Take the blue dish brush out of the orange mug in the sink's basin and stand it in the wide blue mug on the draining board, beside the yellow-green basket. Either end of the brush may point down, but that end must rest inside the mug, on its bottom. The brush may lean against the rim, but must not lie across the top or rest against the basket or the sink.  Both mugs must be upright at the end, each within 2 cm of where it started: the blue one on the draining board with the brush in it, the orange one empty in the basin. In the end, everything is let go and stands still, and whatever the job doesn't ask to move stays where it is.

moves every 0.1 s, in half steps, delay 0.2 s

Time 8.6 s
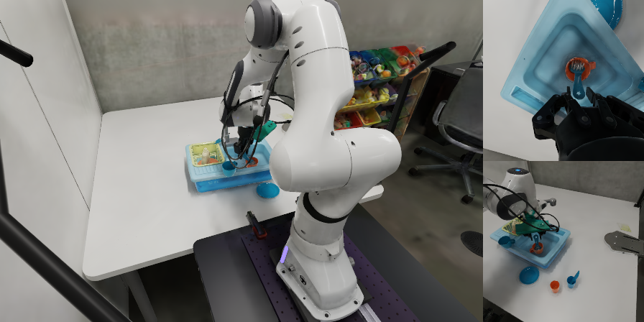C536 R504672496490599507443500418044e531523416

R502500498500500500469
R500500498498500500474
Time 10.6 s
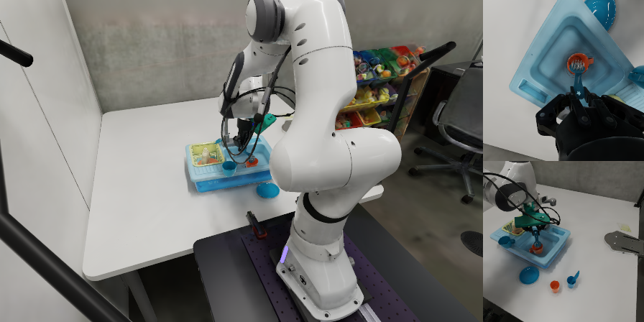C536 R503662498489599507443500418026e532518412

R477376430506516501490
R462408410506514501490
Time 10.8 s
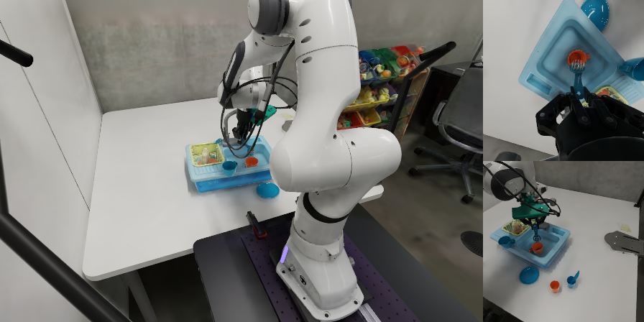C536 R502655499489599508441500419026e533515409

R455440403506512501490
R451470399506512501490
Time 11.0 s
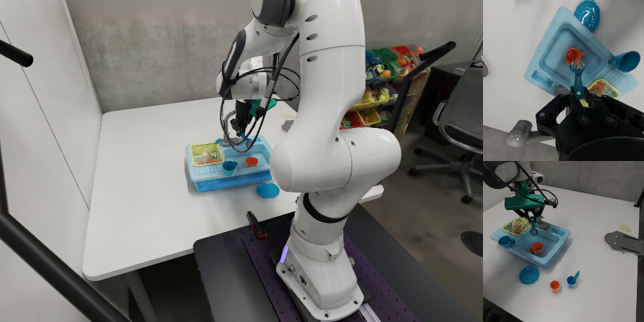C536 R500643496488599511437501422026e534508401

R451486403508512503490
R454494409510512503490
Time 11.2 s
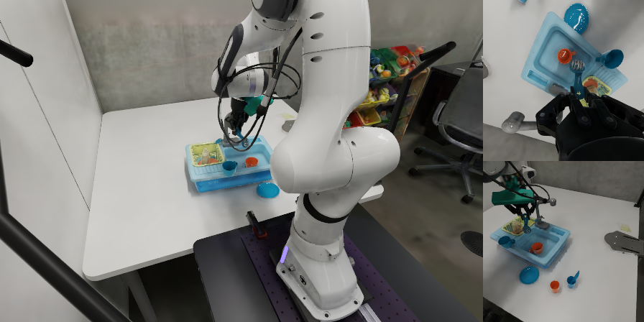C536 R496639490488599511435501424026e533504396

R471494431508510503490
R476494441508508503490
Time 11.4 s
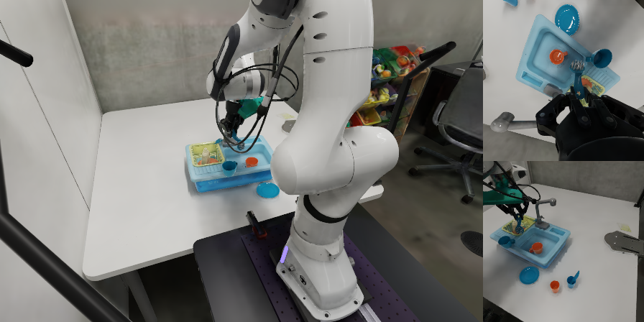C536 R493639486489599512433501426026e532502393

R481492450510508503490
R482492454510506501490
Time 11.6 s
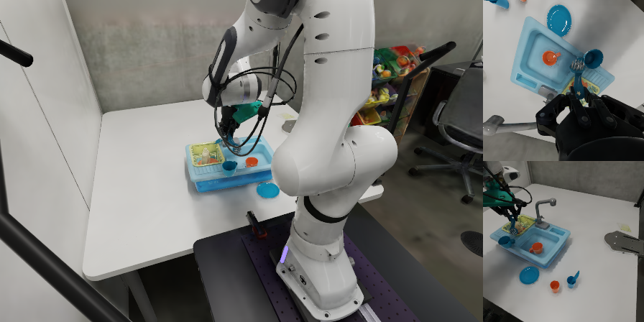C536 R488640479488598513431501428026e531501390

R482492456508506501490
R485490460508504503490
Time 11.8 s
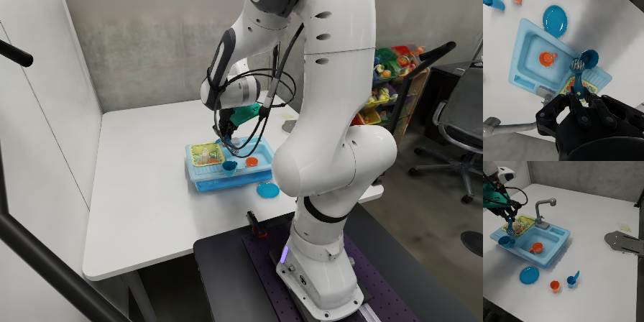C536 R486640477488598514429502430026e530501389

R490488467508504503490
R494488472506502503490
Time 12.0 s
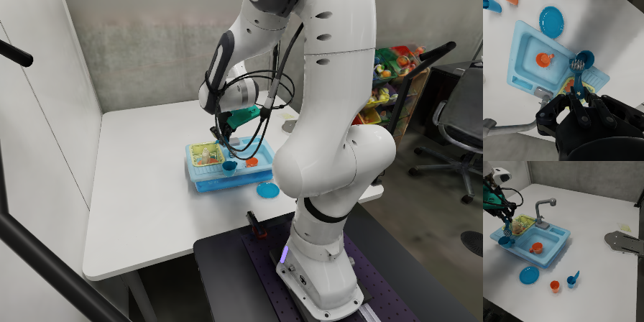C536 R485640475489598515428502430026e530500388

R497490474506502501490
R495490474506500501490
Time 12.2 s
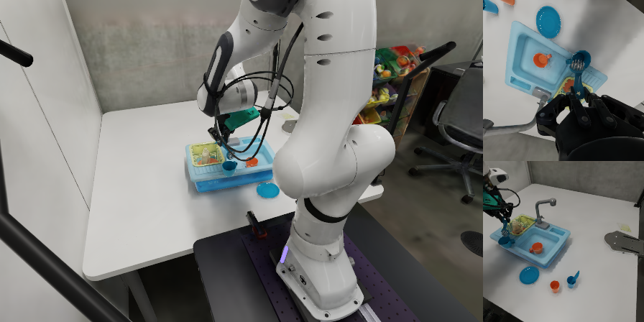C536 R483640472489598516427502431026e529500387

R493490475506500501490
R495490474506500501490
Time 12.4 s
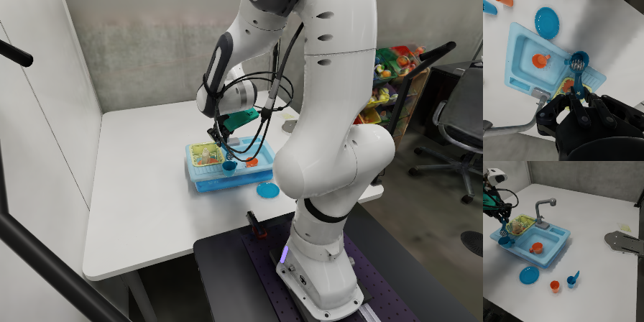C536 R482641471489598516427503432026e529500387

R499488480506500501490
R502488486506500503490
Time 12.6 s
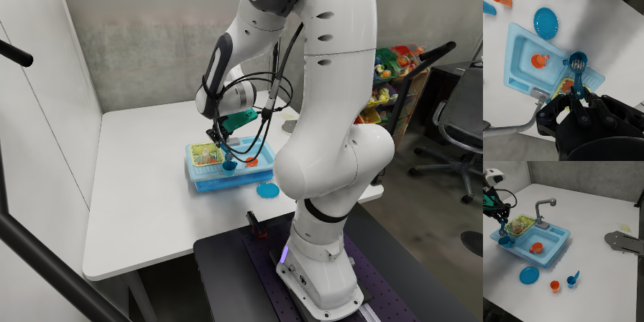C536 R482641470489598516427503432026e529500386

R504488487506498503490
R505488489506498503490
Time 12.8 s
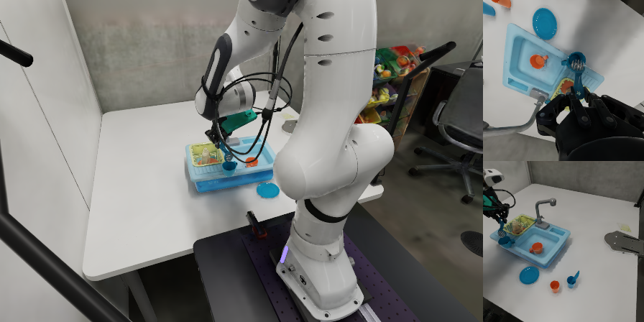C536 R481641470489598516427503432026e529500386

R505488489506498503490
R505488489
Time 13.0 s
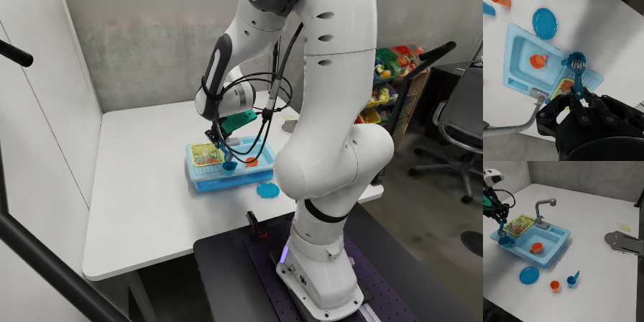C536 R481641470489598516427503432026e529499386

R505490491
R501494494
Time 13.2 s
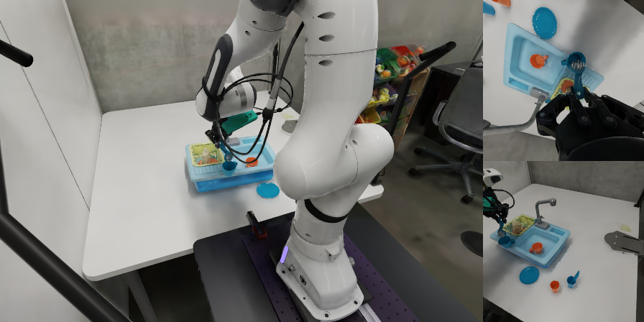C536 R481640469488598518427504432026e529499385

hold
hold
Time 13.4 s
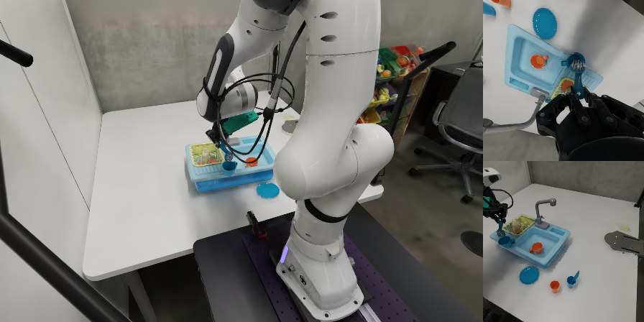C536 R482639468488598519427504432026e530498384

R499504504
R499504504
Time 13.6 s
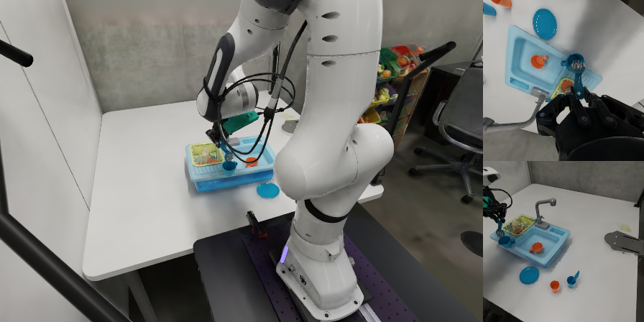C536 R482639468488597519427504432026e530498383

R499504504
R499504504
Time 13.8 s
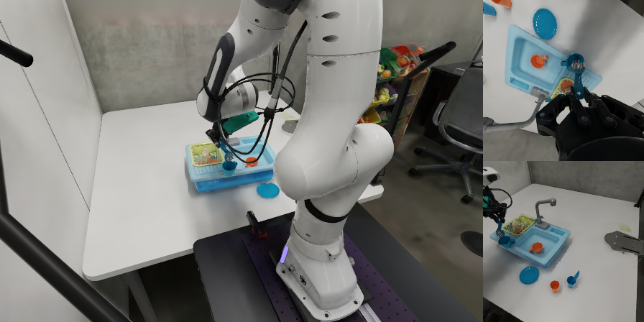C536 R482639468488597519427504432026e530498383

R499504504
R499504504
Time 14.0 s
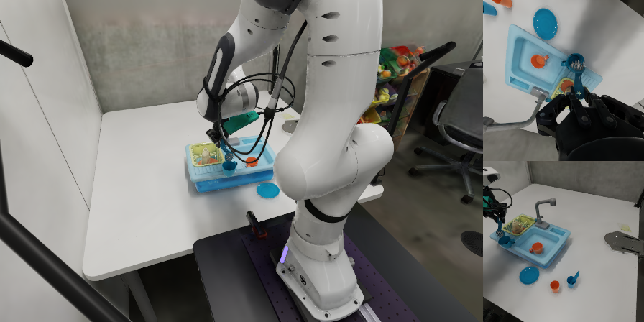C536 R482639468488597519427504431026e530498383

R499504504
R499504504
R493518511
R486530520
R486544520
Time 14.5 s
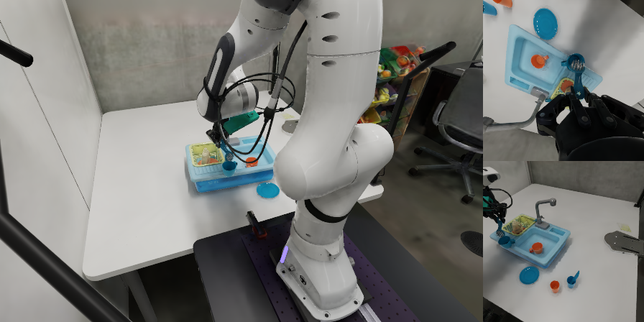C536 R482639468488597519428504431026e530498384

R488554518
R489544511
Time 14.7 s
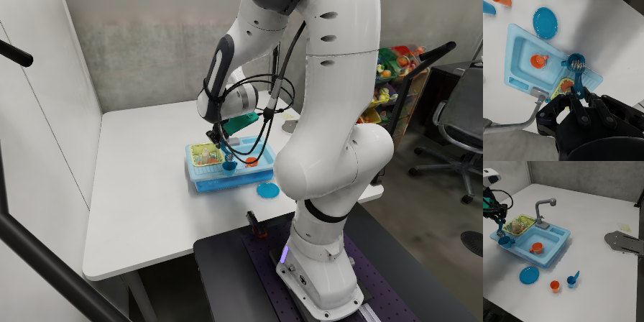C536 R482641468488597519428504431026e529499385

R493540507
R495532507
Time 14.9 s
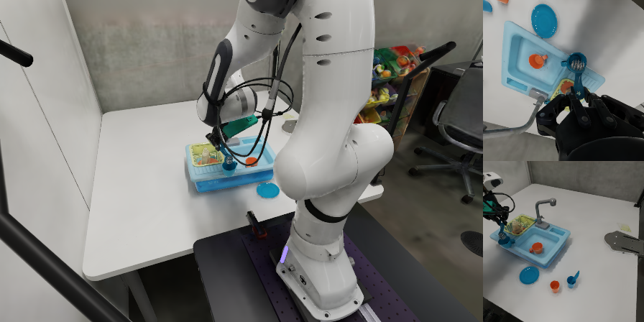C536 R481644469488597519428504431026e528501388

R495528505
R496524502
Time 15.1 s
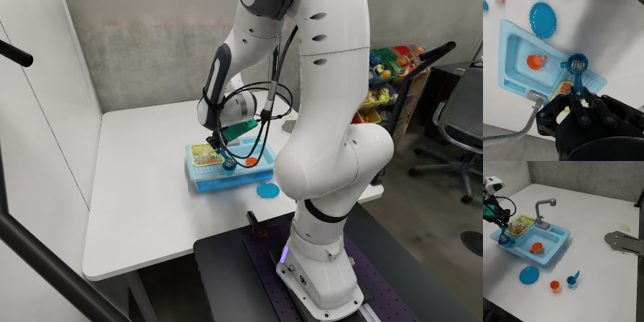C536 R481647469488598518428504431026e526502390

R498522502
R498518500
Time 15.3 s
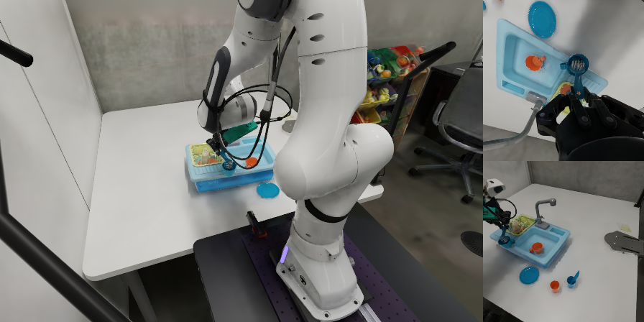C536 R481649469488598518428504431026e526503391

R498518500
R500518498
